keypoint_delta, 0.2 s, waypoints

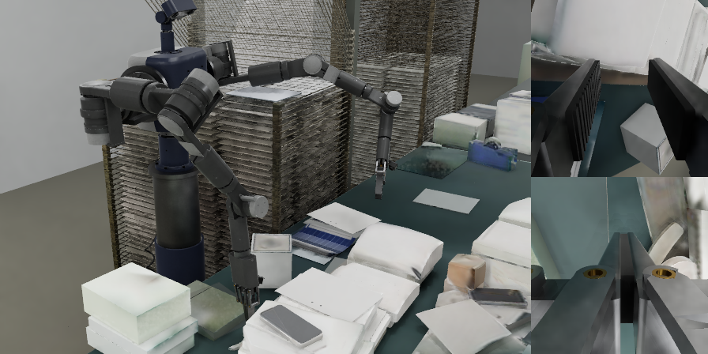R -41 914 1352, 11 98 -13, 61 -17 -77, 0. L 390 735 1851, -18 71 -68, -19 -71 -68, 32. Camera 951, 0 34 94, 100 0 0

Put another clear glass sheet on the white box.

R491500508500499500500499500 L500500500499496497501503503
